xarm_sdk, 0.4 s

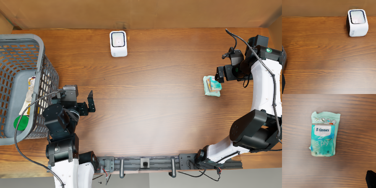R 356 -371 176, 17 -2 -99, 6 -100 3, 98. L 274 272 231, 90 1 -43, 1 -100 0, 98. Camera 37 40 896, 32 -3 -95, -3 -100 2
right.set_servo_cartesian([356.0, -370.5, 176.3, 178.5, -9.8, 3.7])
right.set_gripper_position(837)
left.set_servo_cartesian([274.2, 272.1, 231.1, -179.8, -64.3, 0.3])
left.set_gripper_position(842)

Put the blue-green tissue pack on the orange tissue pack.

right.set_servo_cartesian([354.8, -365.0, 181.8, 179.3, -11.3, 4.5])
right.set_gripper_position(850)
left.set_servo_cartesian([274.2, 272.0, 230.8, -179.8, -64.3, 0.3])
left.set_gripper_position(850)
